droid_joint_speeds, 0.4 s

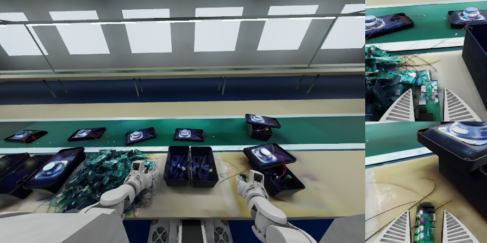R joints -118 7 -1 -140 8 -40 -23, 225 -305 22, 71 -29 -64, -37 -93 1, 54. L joints 112 6 -3 -142 -6 50 0, 275 235 38, 77 -4 -64, -6 -100 -1, 52. Base. Camera -116 28 654, 83 2 -56, 1 -100 -2

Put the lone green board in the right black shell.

[0.00, 0.00, 0.01, 0.00, 0.01, 0.00, 0.00, 0.72, -0.01, -0.01, 0.01, -0.01, -0.01, 0.03, 0.01, 0.74, 0.000, -0.001, -0.004]
